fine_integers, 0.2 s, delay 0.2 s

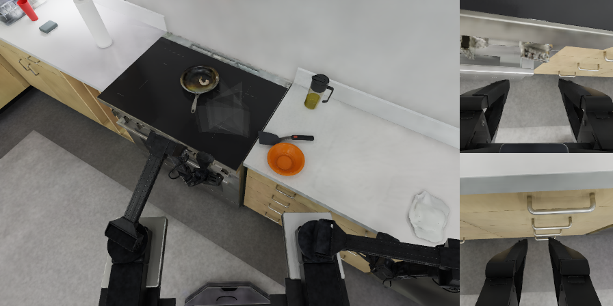R 32 -607 115, 52 -33 -79, -52 -85 1, 23. L 359 46 123, 43 -49 -75, -49 -83 26, 58. Camera -134 -35 1269, 47 1 -88, 0 -100 -2
3169,-60705,11501,27044,-7594,9270,2349,35869,4612,12251,25463,-5675,7883,5849

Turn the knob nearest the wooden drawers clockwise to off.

3176,-60717,11508,27030,-7587,9279,2332,36700,3796,11497,25703,-5833,8056,5856
